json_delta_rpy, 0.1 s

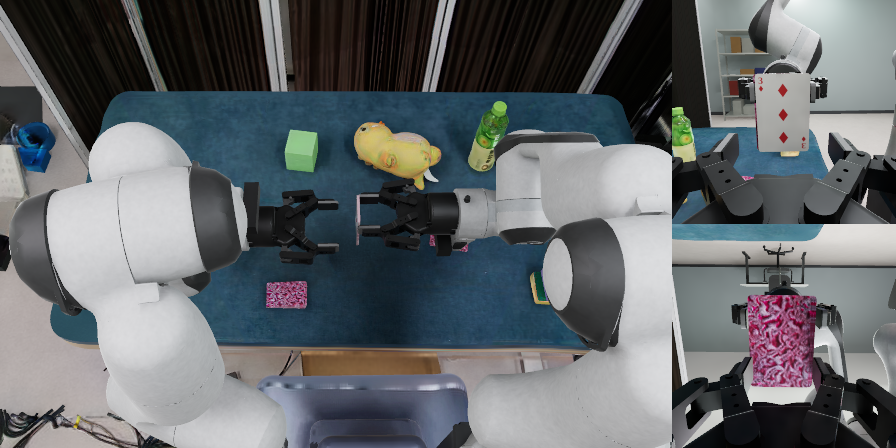R 355 22 291, -6 100 0, -100 -6 0, 53. L 352 79 251, 6 -100 0, -100 -6 0, 80. Camera -165 51 1151, 50 2 -87, 5 -100 0

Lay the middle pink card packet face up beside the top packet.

{"right": {"grip": 0.48}, "left": {"position": {"x": 0.0, "y": -1.1, "z": -0.3}}}
